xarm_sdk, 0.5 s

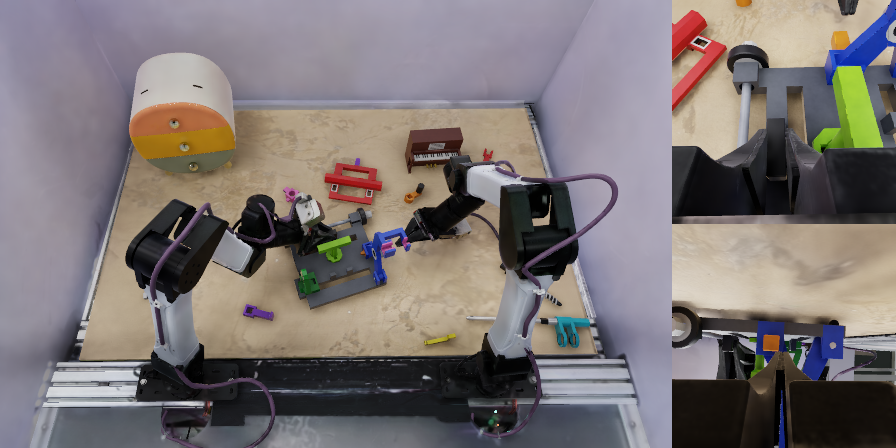R 300 -150 49, -16 56 -81, -93 -37 -7, 0. L 326 21 47, 30 -92 -26, -95 -31 0, 14. Camera -162 13 966, 49 -1 -87, -1 -100 0
right.set_servo_cartesian([300.2, -150.1, 49.5, -175.4, 35.3, -65.8])
right.set_gripper_position(0)
left.set_servo_cartesian([325.6, 21.1, 47.2, -179.2, -75.1, -72.4])
left.set_gripper_position(133)

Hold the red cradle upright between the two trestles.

right.set_servo_cartesian([300.1, -150.1, 49.4, -175.4, 35.3, -65.8])
left.set_servo_cartesian([325.2, 17.2, 49.3, -176.7, -76.0, -75.4])
left.set_gripper_position(261)
